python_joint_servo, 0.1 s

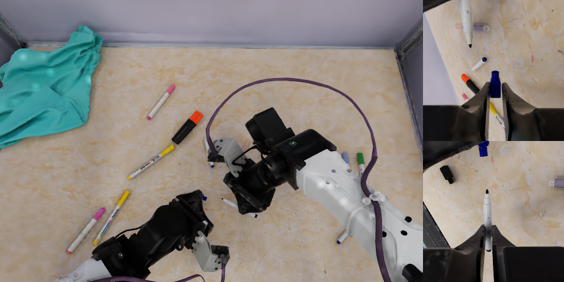R joints 28 107 79 -55 -32 -29, 266 -80 81, -18 53 -83, 81 -40 -43, 8. L joints -49 91 35 18 1 76, 284 19 60, 50 -61 -61, -58 29 -76, 13. Camera 163 -17 747, 36 1 -93, 1 -100 -1
right.servo_j([0.481, 1.871, 1.381, -0.966, -0.567, -0.513])
right.gripper.move(0.008)
left.servo_j([-0.860, 1.588, 0.615, 0.321, 0.016, 1.319])
left.gripper.move(0.013)

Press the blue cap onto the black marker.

right.gripper.move(0.000)
left.servo_j([-0.865, 1.594, 0.644, 0.386, 0.072, 1.338])
left.gripper.move(0.000)
